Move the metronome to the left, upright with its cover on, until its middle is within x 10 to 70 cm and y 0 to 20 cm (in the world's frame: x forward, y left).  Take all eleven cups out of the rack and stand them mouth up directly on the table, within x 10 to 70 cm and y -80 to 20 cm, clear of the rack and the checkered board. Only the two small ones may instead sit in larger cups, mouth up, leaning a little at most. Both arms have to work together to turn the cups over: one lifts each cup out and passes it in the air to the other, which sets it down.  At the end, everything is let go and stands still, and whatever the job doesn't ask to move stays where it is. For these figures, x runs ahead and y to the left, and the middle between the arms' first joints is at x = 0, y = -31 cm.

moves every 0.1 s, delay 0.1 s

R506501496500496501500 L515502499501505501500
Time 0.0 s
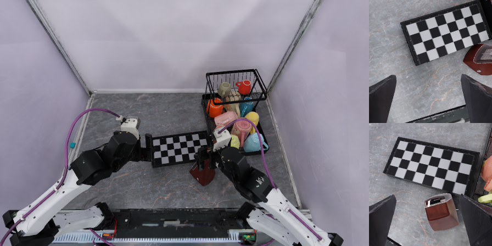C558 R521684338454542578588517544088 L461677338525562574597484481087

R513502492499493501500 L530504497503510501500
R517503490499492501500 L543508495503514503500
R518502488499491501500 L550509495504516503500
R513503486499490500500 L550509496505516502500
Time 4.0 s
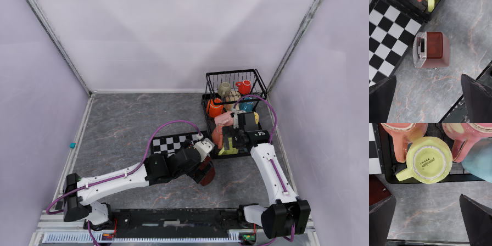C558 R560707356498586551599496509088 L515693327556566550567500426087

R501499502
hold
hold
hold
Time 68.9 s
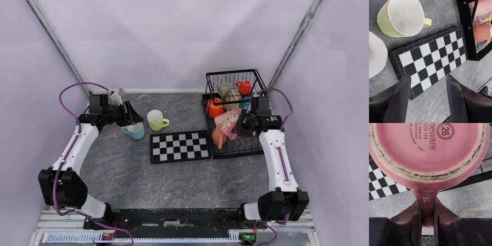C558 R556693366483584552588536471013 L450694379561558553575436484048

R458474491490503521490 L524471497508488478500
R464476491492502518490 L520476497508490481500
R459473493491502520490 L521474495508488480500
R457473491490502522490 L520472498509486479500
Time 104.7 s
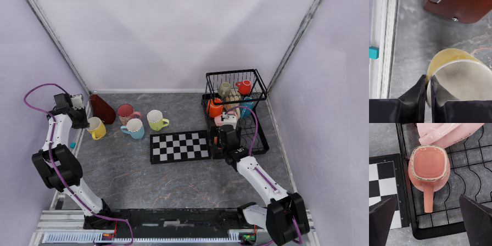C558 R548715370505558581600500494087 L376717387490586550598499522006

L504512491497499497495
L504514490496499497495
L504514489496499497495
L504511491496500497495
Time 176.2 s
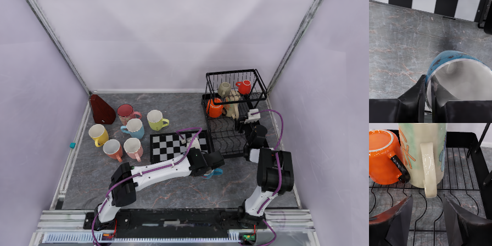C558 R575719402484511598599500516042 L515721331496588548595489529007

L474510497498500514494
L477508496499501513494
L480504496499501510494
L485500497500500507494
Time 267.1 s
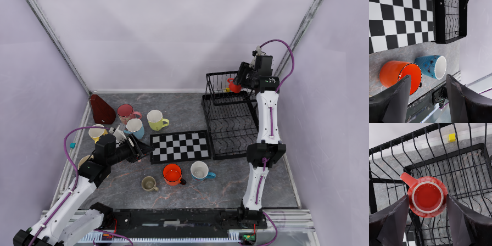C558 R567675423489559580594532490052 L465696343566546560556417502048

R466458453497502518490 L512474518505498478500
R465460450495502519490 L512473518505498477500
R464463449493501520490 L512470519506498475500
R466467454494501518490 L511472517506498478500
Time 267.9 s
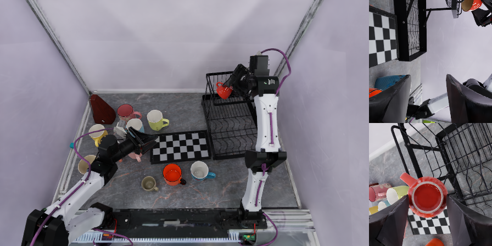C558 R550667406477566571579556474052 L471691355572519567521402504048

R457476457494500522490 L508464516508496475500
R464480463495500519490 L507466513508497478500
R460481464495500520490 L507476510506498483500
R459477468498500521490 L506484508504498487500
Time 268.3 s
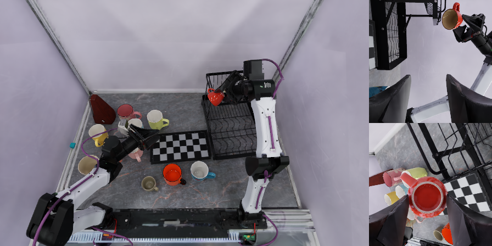C558 R540668397468570564568564464052 L474688359572505569503400504048

R463478471499500519490 L505489506503499491500
R460479469498500521490 L504492503502499494500
R458479470498500522490 L502490501503499496500
R463480472499500521490 L501489499503500497500
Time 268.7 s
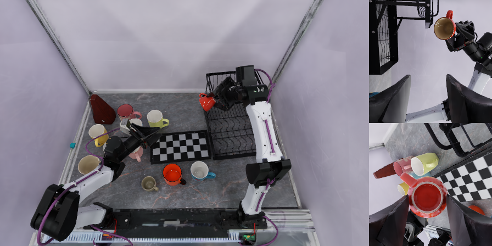C558 R530671391460571558557569455052 L475687362571500570496400503048

R460482471498500522490 L501491499503500498500
R459482471497500523490 L501492499502500498500
R464481473498500521490 L501492499502500498500
R461482472497500522490 L501493499
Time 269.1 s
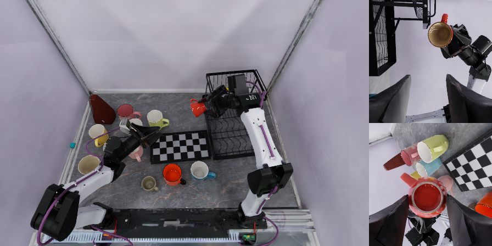C558 R520675385451569553544572446052 L475686362571498571495400503048

R460483471497500523490 L501494499
R465483473498500522490 L500496499
R466483472498499521490 L500497499
R470480476499499519490 L500498499
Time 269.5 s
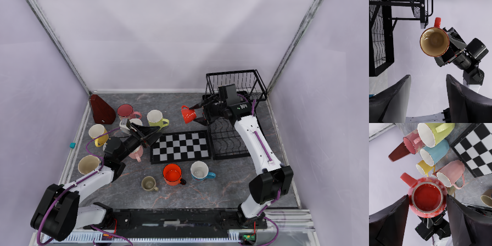C558 R509679379443567548532572438052 L475685362571497571494400502048

R474480477500499518490 L500498500
R476480478500498516490
R484477481502498513490
R487477482503497510490
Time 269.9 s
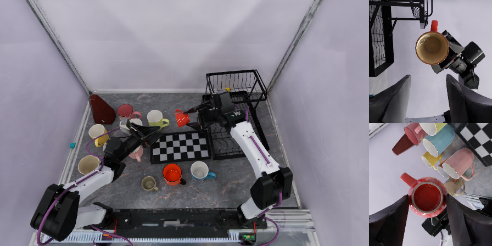C558 R503682375437563545522570433052 L476685362571496571494400501048

R490478482504497509490
R491481480504496508490
R491482479503496507490
R491482480503495507490
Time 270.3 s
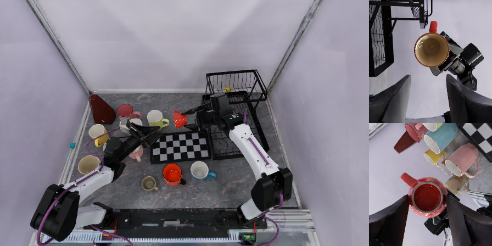C558 R501683374435562545519570431052 L475685362571496571493400501048

R491482480503495507490
R492483480503495506490
R494481481503495506490
R495479483504495506490
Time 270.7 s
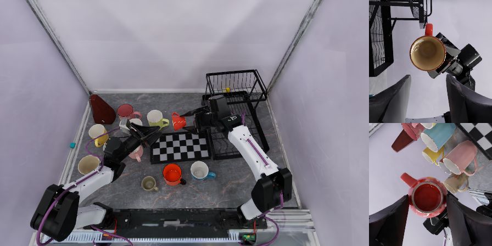C558 R499685372434562543518569430052 L475685361571496571493400501048

R496478484505496506490
R497478485505496505490
R497478485505496505490
R497477485505496505490
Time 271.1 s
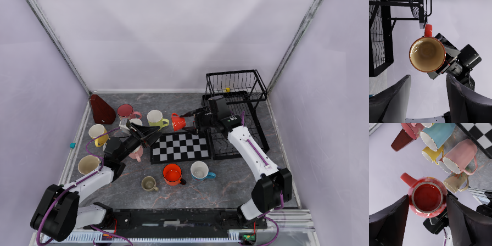C558 R499685372434561543518569429052 L475685361571496571493400501048

R497479486505496505490
R497485490503497504490
R498495496
R499503501
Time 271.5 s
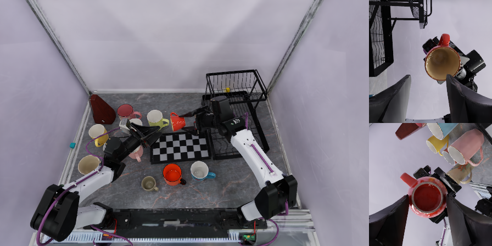C558 R498678368430556544517573434052 L475685361571496571493400501048

R500507502
R500506503
R500506503
R500505503
R500505503
R500504503
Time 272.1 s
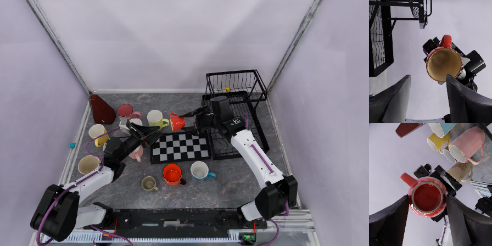C558 R498678368429555544516573434052 L475685361571496571493400501048

R500503502
hold
hold
hold
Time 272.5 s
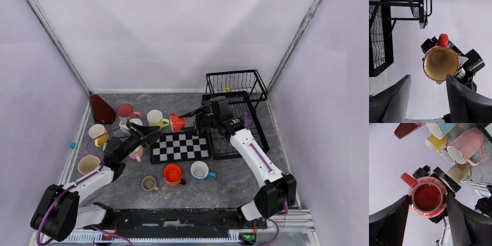C558 R498679368429556543517572433052 L476684362571496571493400501048

hold
L506500503
L512500507501499500500
L519501509
L524506512
L523507512
L521504511501499500500
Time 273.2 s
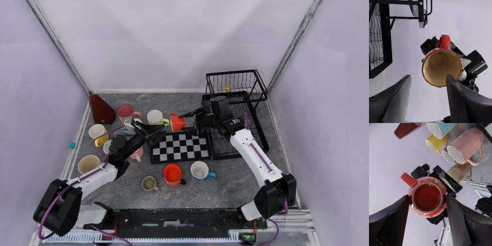C558 R498679368429556543517572433052 L481685363571497570494400502048

L514501508
L512500506
L511500505
L512500505
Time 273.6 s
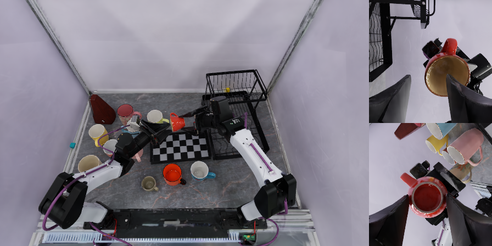C558 R498679368430556543517572433052 L486685365571498570494400503048

L509501504
L507502504
L508502504
L508501504
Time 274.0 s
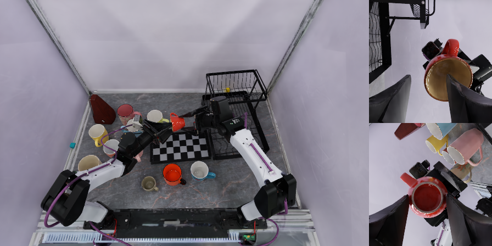C558 R498679368430556543517572433052 L489685366571497570494400503048

L508501503502501501500
L507501502
L505502502
L505505501
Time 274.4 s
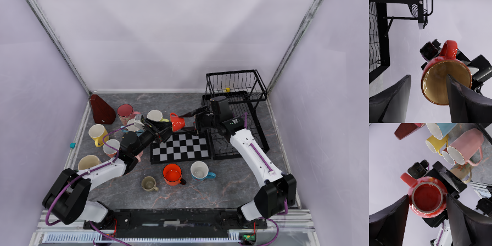C558 R498679368430556543517572433052 L490684366571496570493400502048

L504507501
L504508501
L503507501501500501478
L503507501501500501478
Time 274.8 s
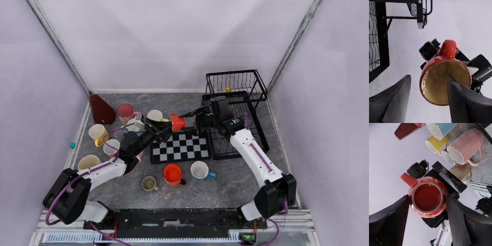C558 R498679368430556543517572433052 L491684366572496570493400502045

L502505501501500501483
hold
hold
hold
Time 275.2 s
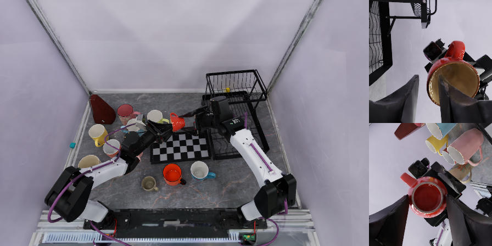C558 R498679368430556543517572433052 L492686367572497569494400502026

hold
L500501500500500500484
L500502500500500500484
L500502500499500500488
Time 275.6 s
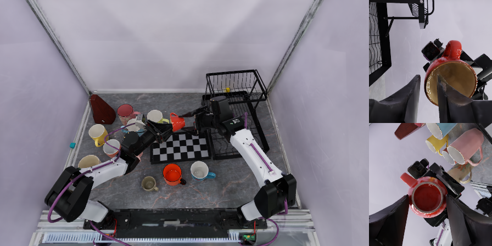C558 R498679368430556543517572433052 L492685367572496570494400500017

L500503500
L500502500
L500502499
L500502500
L500502500499500500490
L500502500499500500490
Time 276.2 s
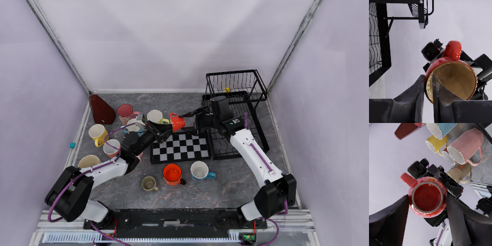C558 R498679368430556543517572433052 L492685367572496570494400500008

L500502499499500500494
L500502499499500500495
L500501499499500500495
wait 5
R500501500500500499522
R500501500500500499522
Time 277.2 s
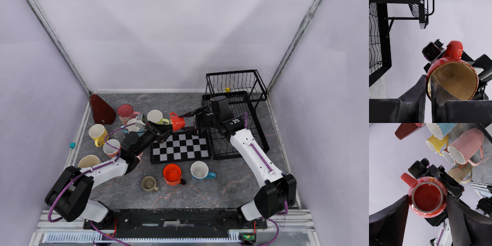C558 R498679368430556543516572433052 L492685367572496570494400500006

R500501500500500500520
L499498500
R501503500 L498494501
R501502500 L498493501503500498495
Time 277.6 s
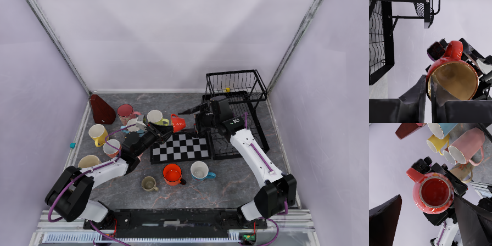C558 R498678368430556544516572433072 L492687366572499570496400503006

R501502499 L498494501503500498495
R511497489498498499500 L498494501503500498495
R520492479497497498500 L499494500
R523491476496496498500 L499495500
R530484474496497499500 L496504497499500504495
R534481475497497499500 L493512495496501509495
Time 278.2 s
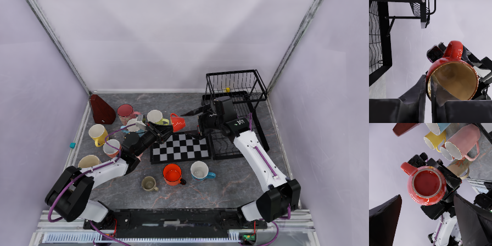C558 R501676364429557542518572433072 L492686366572496570494400501006

R537480475496496500500 L490519492494501513495
R527485479497496500500 L491516492495501512495
R527485480497496500500 L486517487494502515495
R528485482497496500500 L482520482493503518495
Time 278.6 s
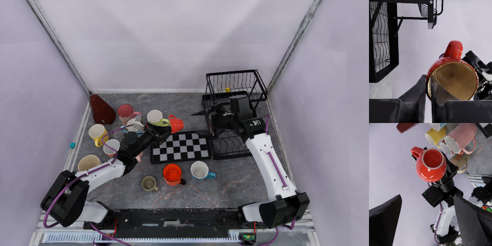C558 R512669360429557543517572433072 L489688365571503570500400504006

R533483484497497500500 L477522480492503520495
R536480490499500501500 L471521474492503523495
R532481492500500501500 L467524470490504526495
R521488492 L473526474490504523495
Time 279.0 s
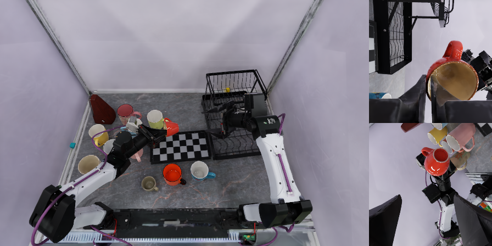C558 R522662359430556545516573434072 L482689361570515570514401507006

R511494493498498501500 L470524472490504525495
R502501493496497501500 L469521471490504526495
R499505495495497501500 L475515475491504521495
R500504497496498501500 L471506473493504522495
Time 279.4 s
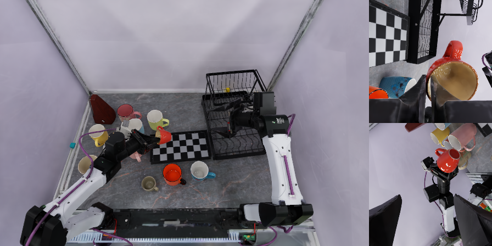C558 R526659358430555546516575435072 L472694354564535568534407515006

R500504498497498501500 L468507471493504523495
R500504498497498501500 L474508476493504520495
R500503499497499501500 L469508473493504521495
R501503500497499501500 L465510471492504524495
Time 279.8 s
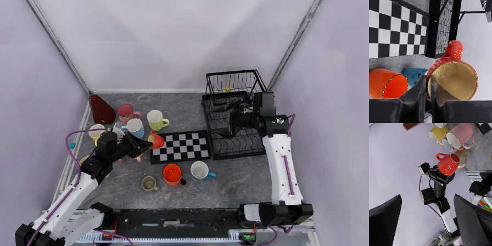C558 R526659357429555544517574435072 L464694348558547566549415518006

R501502501 L458511468491503528495
L454508466492502529495
L454511464491503530495
L452515462490502531495
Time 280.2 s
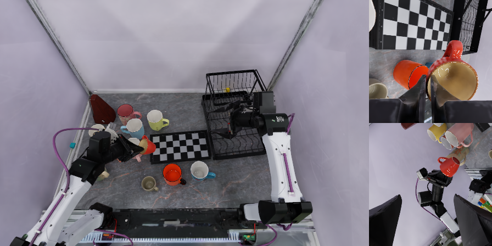C558 R526660357429556542517572433072 L454694343547561564566428521006

L452518462489502532495
L452518462489502532495
L452519464490501531495
L451519466490501531495
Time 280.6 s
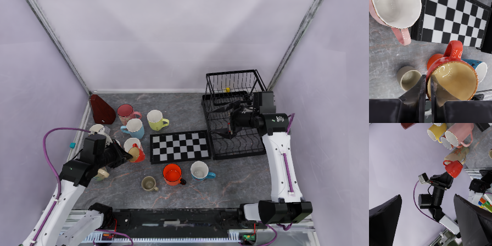C558 R526660357429556542517572433072 L442698335529575560582449524006

L453524469491500531495
L455528471491499530495
L462538475492500528495
L468549476491500525495
